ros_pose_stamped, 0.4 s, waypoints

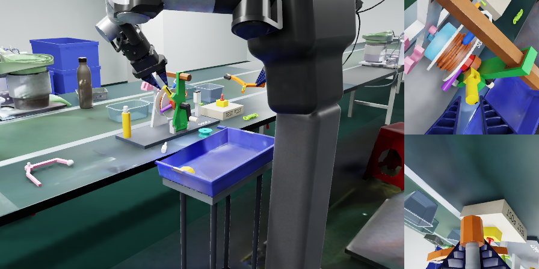R 397 -409 127, 55 26 -79, -76 56 -34, 14. L 421 136 198, 2 -64 -77, -73 -53 43, 25. Camera -569 1004 473, 64 -69 -33, -73 -68 1
right_pose: {position: {x: 0.3968, y: -0.4088, z: 0.1272}, orientation: {x: -0.469, y: 0.823, z: -0.025, w: 0.320}}
right_gripper: {position: 0.0140}
left_pose: {position: {x: 0.4213, y: 0.1355, z: 0.1984}, orientation: {x: 0.864, y: -0.372, z: 0.144, w: 0.309}}
left_gripper: {position: 0.0252}

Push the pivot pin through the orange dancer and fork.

right_pose: {position: {x: 0.4739, y: -0.3279, z: 0.1604}, orientation: {x: -0.605, y: 0.684, z: -0.146, w: 0.380}}
right_gripper: {position: 0.0000}
left_pose: {position: {x: 0.4214, y: 0.1357, z: 0.1981}, orientation: {x: 0.864, y: -0.371, z: 0.144, w: 0.309}}
left_gripper: {position: 0.0255}
